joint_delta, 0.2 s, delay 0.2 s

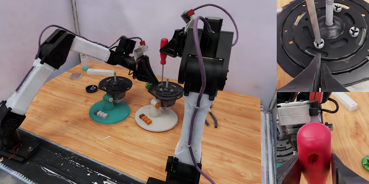R joints 0 95 71 20 -72 -1, 419 -145 303, 31 95 -2, 95 -31 -5, 28. L joints -30 136 106 4 72 27, 414 -110 152, -23 -96 -13, -97 24 -2, 0. Camera -369 -308 585, 81 28 -52, 33 -94 1

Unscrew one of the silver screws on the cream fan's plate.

R501459537432534500472
